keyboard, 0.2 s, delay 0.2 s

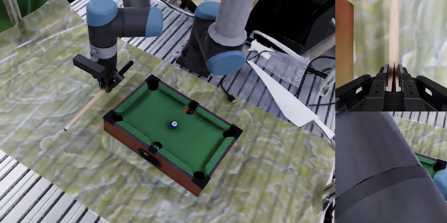R -106 727 624, 0 100 0, -87 0 49, 15. Camera 778, 11 80 59, 99 -13 0

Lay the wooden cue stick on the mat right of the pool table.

> f8 x15
